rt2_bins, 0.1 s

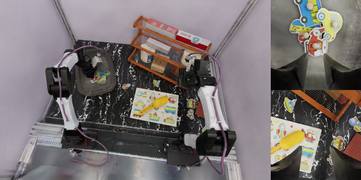R 320 -289 213, 63 11 -77, 15 -99 -2, 53. L 434 302 64, 18 -43 -88, -89 -45 4, 32. Camera -165 -34 975, 48 3 -88, 6 -100 1

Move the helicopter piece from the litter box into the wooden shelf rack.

0 128 128 128 128 128 128 99 128 128 128 128 128 128 156
